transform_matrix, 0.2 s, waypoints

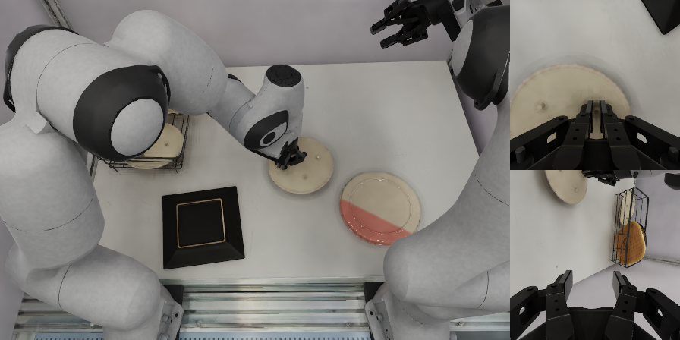R 593 -283 288, -1 79 -61, 0 61 79, 48. L 368 -35 68, -3 -1 -100, 49 87 -2, 8. Camera -154 5 973, 48 3 -87, -1 -100 -4
right matrix: -1.000 0.003 -0.007 0.593 -0.003 0.612 0.791 -0.283 0.007 0.791 -0.612 0.288; gripper: 0.048
left matrix: -0.872 0.488 -0.029 0.368 0.489 0.872 -0.011 -0.035 0.019 -0.024 -1.000 0.068; gripper: 0.008

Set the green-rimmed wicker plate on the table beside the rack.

right matrix: -1.000 0.004 -0.009 0.594 -0.005 0.613 0.790 -0.285 0.008 0.790 -0.613 0.286
left matrix: -0.877 0.480 0.004 0.384 0.480 0.877 -0.003 -0.047 -0.005 0.000 -1.000 0.052; gripper: 0.000
